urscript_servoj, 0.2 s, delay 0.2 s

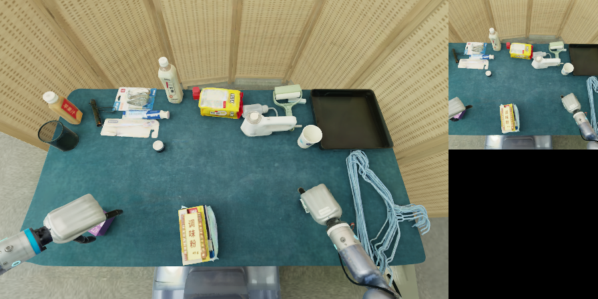R joints 15 -74 19 -103 -60 43 -77, 347 -319 50, 0 0 -100, 94 33 0, 77, tips -14 80 144, -17 146 150, -25 79 87, -35 84 69, -49 88 54. L joints -30 -44 2 -98 125 52 -14, 263 319 150, -11 -12 -99, 75 -66 0, 82, tips -13 67 149, -7 137 160, 12 71 98, 28 78 86, 43 82 74. Camera 267 -13 765, 36 0 -93, 3 -100 1
servoj([0.2564, -1.2886, 0.3257, -1.8005, -1.0528, 0.7489, -1.3400]) # right
rq_move(47) # right
set_thumb([-0.014, 0.080, 0.144]) # right
set_index([-0.017, 0.146, 0.150]) # right
set_middle([-0.025, 0.079, 0.087]) # right
set_ring([-0.035, 0.084, 0.069]) # right
set_little([-0.049, 0.088, 0.054]) # right
servoj([-0.5169, -0.7651, 0.0290, -1.7031, 2.1883, 0.9129, -0.2383]) # left
rq_move(38) # left
set_thumb([-0.013, 0.067, 0.149]) # left
set_index([-0.007, 0.137, 0.160]) # left
set_middle([0.012, 0.071, 0.098]) # left
set_ring([0.028, 0.078, 0.086]) # left
set_little([0.043, 0.082, 0.074]) # left

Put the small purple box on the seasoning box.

rq_move(57) # right
servoj([-0.3579, -1.0259, 0.0422, -1.3147, 2.1017, 1.0112, -0.3103]) # left
rq_move(20) # left
